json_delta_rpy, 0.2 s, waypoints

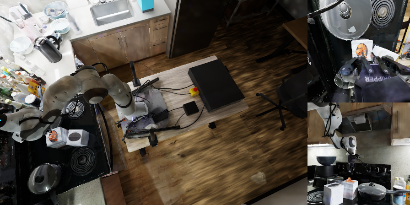R 595 23 207, -2 -2 -100, -100 2 2, 30. Camera -43 474 1254, -13 -36 -93, -94 35 0

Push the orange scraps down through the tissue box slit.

{"arm": {"position": {"x": 13.2, "y": 12.1, "z": 3.0}, "rotation": {"roll": 1.5, "pitch": -0.7, "yaw": 2.8}}}
